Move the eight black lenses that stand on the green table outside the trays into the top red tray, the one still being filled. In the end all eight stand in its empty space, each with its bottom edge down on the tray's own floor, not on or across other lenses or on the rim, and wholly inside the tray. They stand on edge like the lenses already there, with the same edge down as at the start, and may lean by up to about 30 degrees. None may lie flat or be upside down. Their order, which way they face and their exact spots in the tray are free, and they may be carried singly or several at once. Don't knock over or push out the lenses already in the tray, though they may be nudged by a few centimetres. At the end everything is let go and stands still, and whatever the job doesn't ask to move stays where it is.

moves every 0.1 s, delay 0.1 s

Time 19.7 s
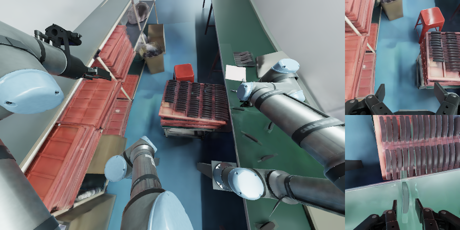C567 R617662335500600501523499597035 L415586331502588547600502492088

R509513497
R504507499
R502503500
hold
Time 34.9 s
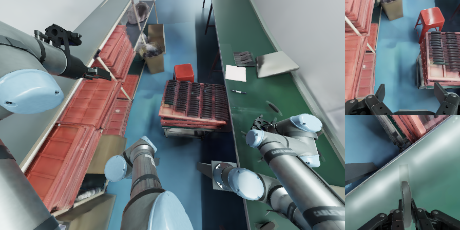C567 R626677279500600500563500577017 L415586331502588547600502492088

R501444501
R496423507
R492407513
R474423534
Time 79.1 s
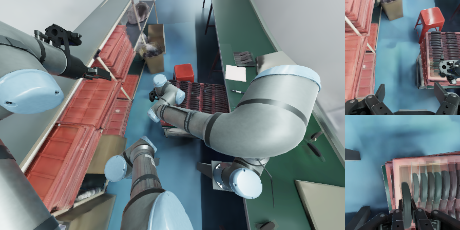C567 R477683343500600500518500598017 L415586331502588547600502492088

hold
R500506500502500500490
R500511500
R501526501508500498490
R501540500512500497490
R500547500511500497490
R500550500509500498490
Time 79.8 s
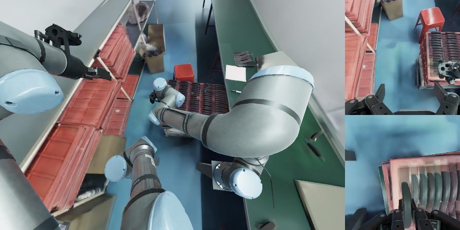C567 R478690344501600507518493598017 L415586331502588547600502492088

R500543500505500499490
R500535500
R501528501
R502523503
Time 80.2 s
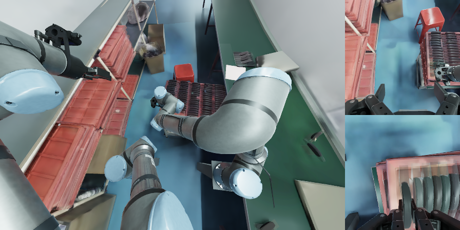C567 R477700344502599511518489598017 L415586331502588547600502492088

R502517503
R502511502
R502507502500500500514
R501504501500500500506
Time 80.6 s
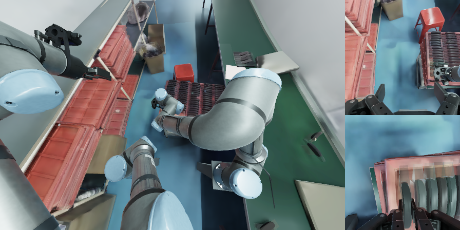C567 R478703345502599511518489598017 L415586331502588547600502492088

R501502500500500500506
R501501500500500500506
hold
hold
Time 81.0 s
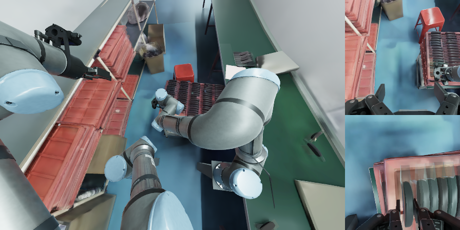C567 R478704345502599511518489598022 L415586331502588547600502492088

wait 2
R500494499
R499488499
R499480498
R498473497
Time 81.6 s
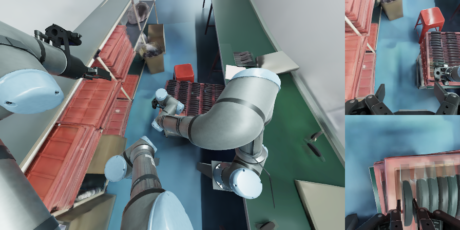C567 R478703345502599511518489598022 L415586331502588547600502492088

R501458494
R503444491
R521430484501501500513
R539421477501501500513
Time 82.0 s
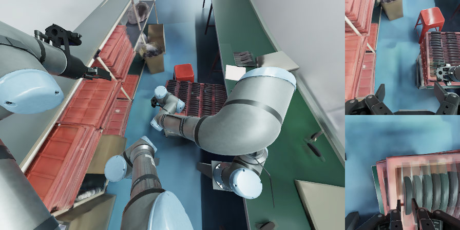C567 R479693343502599511518489598022 L415586331502588547600502492088

R563427469500503500513
R582436464500505500513
R597451461500507501500
R606464459499509501500
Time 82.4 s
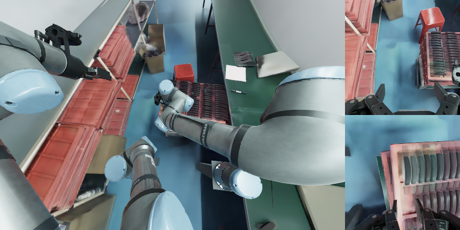C567 R495676336502599511521488597035 L415586331502588547600502492088

R611475458499511501500
R614482458499512501500
R615486458499514501500
R615488458499515501500
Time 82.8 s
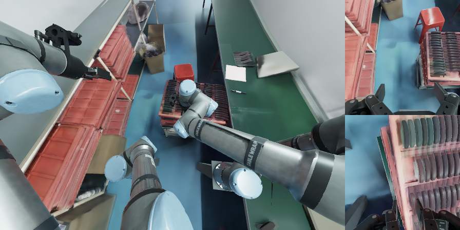C567 R522669326503599510530489595035 L415586331502588547600502492088

R616490458499517502500
R616490457499518502500
R616490457498519502500
R615490457498520502500
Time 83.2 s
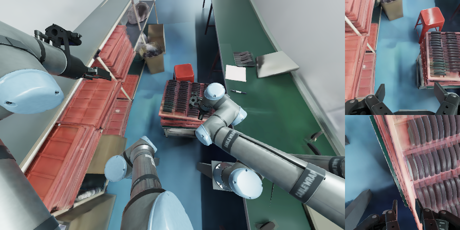C567 R550667317503600509543491590035 L415586331502588547600502492088

R615490457498521502500
R615490457498521502500
R615490457498521501500
R615490457498522501500
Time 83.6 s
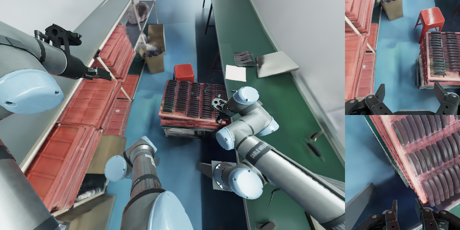C567 R579664307502600507558493581035 L415586331502588547600502492088

R615490457498522501500
R615490456499522502500
R615490456499522502500
R615488457499522502500
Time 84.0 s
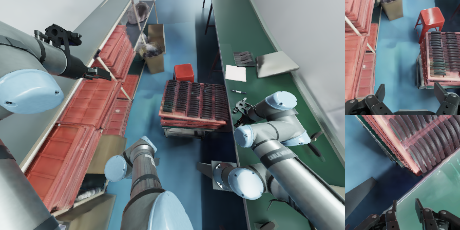C567 R607662297503600504572495569035 L415586331502588547600502492088

R615488457499521502500
R616488457498520502500
R616489457498519502500
R617489457499519501500
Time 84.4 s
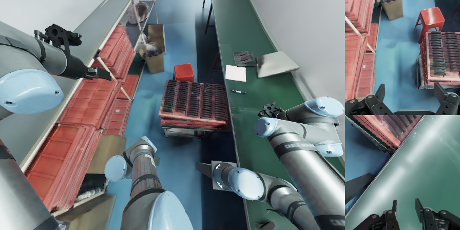C567 R635660288502600503583497556035 L415586331502588547600502492088

R617489457499518501500
R617489458499517501500
R617489458499515501500
R618489458499514501500
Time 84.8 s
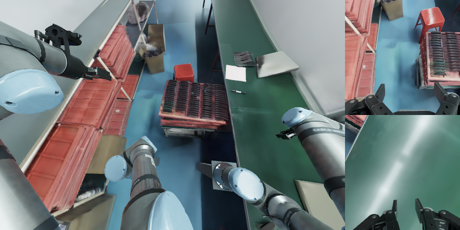C567 R663657278501600501590499543035 L415586331502588547600502492088

R618491457499512501500
R618493457499511501500
R614500458500508501500
R609506460500507500500
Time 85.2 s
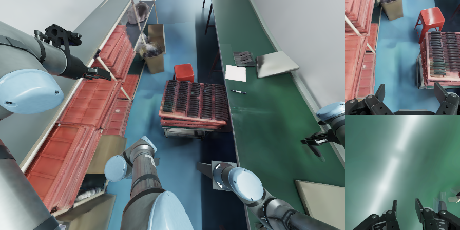C567 R691655269500600500594500533035 L415586331502588547600502492088

R593517466500504500500
R578526471
R554529480
R536528487
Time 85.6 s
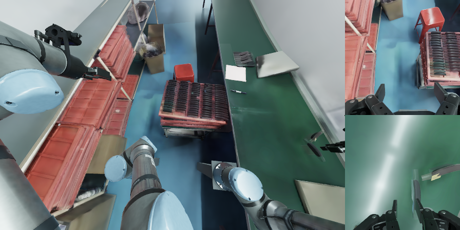C567 R712660261500600500595500530035 L415586331502588547600502492088

R521521493
R511513497
R506507499
R504502500
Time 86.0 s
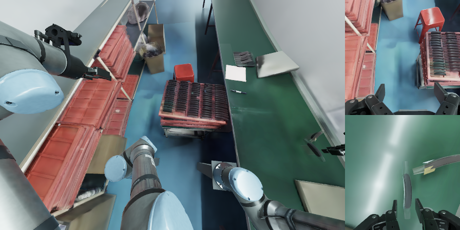C567 R717665259500600500595500530035 L415586331502588547600502492088

R503500500
R502499500
hold
hold
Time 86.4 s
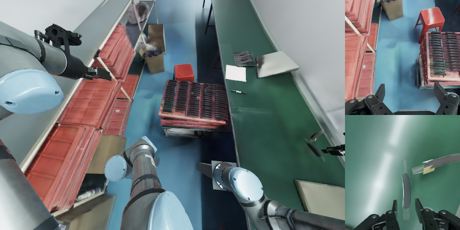C567 R718665259500600500595500530035 L415586331502588547600502492088

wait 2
R501505502
R501510504500501500500
R502524506
R502536506
R500539505
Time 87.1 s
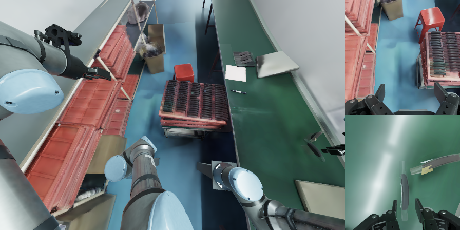C567 R719668260500600501596499530035 L415586331502588547600502492088

R499537503
R499527502
R498518501
R498511501
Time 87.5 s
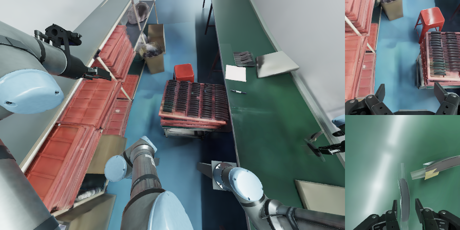C567 R719676261500600501596499529035 L415586331502588547600502492088

R498506501
R498504500500501501464
R498503500500501501464
R498502500500501501464
